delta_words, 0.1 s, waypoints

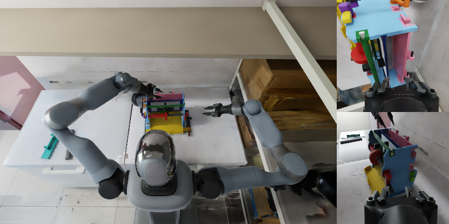R 230 952 651, -78 55 30, 36 0 93, 39. L -52 875 729, 70 67 25, -4 -31 95, 37. Camera 1177, -1 83 56, 100 1 0

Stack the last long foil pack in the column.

R left 1 up 1 away 1 L left 17 up 8 away 2 ccw 1 close 1
